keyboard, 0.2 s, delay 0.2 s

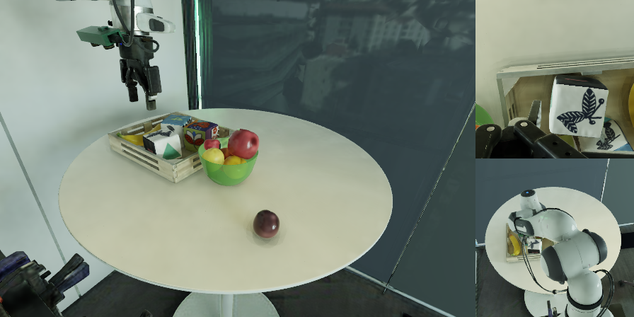R -235 211 639, -2 100 -3, -72 1 69, 88. Camera 387, 2 49 87, 100 -3 0

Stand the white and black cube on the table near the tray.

> d4 f6 w4 e1
